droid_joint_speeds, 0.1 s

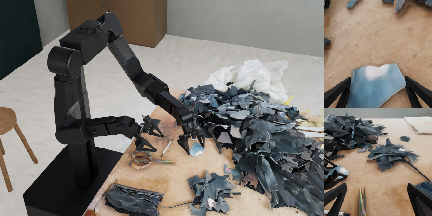R joints 2 5 -1 -113 -6 0 43, 440 -226 162, 93 2 -38, 1 -100 -1, 99. L joints 37 4 -35 50 16 -9 -46, 573 -51 19, 48 -37 -80, -63 -78 -2, 84. Camera 898 -1474 1257, -27 78 -56, 94 33 0

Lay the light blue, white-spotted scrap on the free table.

[0.00, 0.00, 0.00, 0.00, 0.00, 0.00, 0.00, 0.01, 0.00, 0.00, 0.01, 0.00, 0.00, -0.01, 0.00, 0.21]
